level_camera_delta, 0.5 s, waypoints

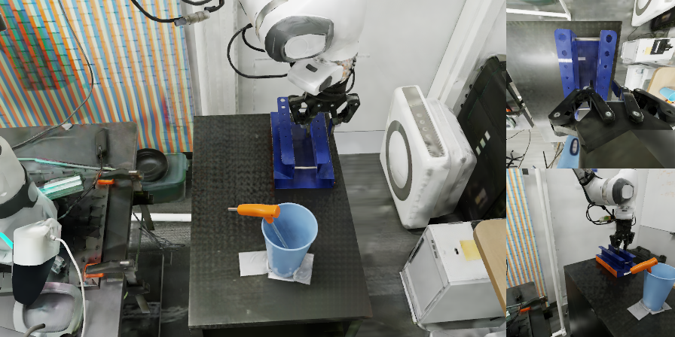R 143 730 679, 0 100 0, 100 0 4, 46. Camera 804, 1 78 62, 100 -1 0

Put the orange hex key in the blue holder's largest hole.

R480403472495485497499
